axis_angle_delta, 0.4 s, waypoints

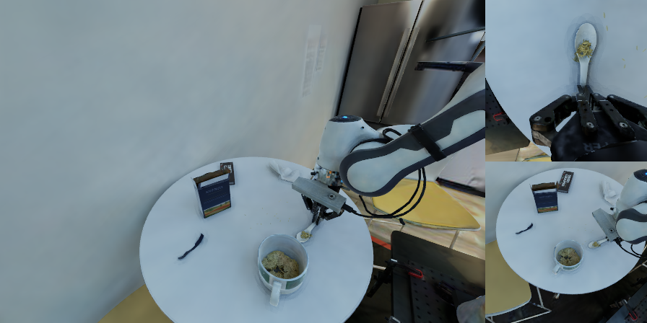R 459 -27 16, 2 8 -100, 97 -26 -1, 10. Camera 427 467 532, 45 -71 -53, -86 -51 -3

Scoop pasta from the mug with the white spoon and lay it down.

position: -0.1 -0.3 -0.1; rotation: -0.76 -0.01 0.65 0.6; gripper: 0.0
